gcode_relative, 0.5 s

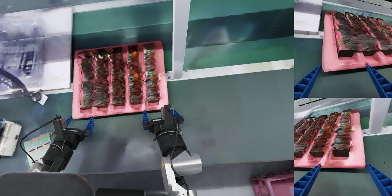R 392 -152 51, 80 30 -52, 21 -95 -22, 101. L 358 173 47, 87 -17 -46, -7 -97 22, 101. Camera 155 -200 987, 30 10 -95, 2 -100 -9

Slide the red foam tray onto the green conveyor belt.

T1 G91 G1 X25.2 Y3.6 Z0.6 A0.4 B-0.6 C-1.6 S101.0
T2 G91 G1 X25.7 Y2.6 Z0.0 A-0.2 B-0.6 C0.9 S101.0
